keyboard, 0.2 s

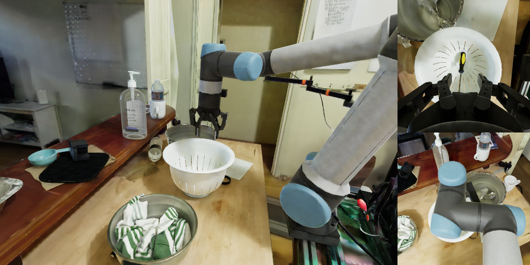R 42 289 694, -1 100 0, 95 1 -31, 55. Camera 517, 2 38 93, 100 -4 0

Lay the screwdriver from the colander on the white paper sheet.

> a3 f28 w4
